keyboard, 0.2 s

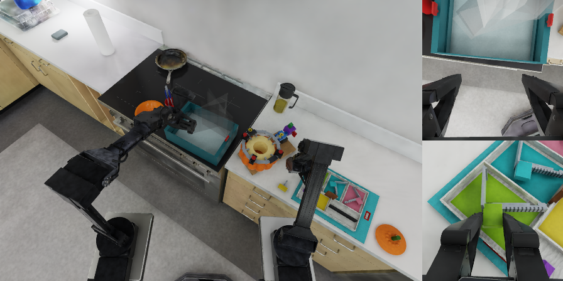R 516 1040 427, 77 64 5, 8 -2 -100, 24. L -108 778 536, 21 88 43, 90 -1 -43, 78. Camera 1082, 1 86 51, 100 -1 0

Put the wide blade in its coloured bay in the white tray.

R> f6 w1 x24
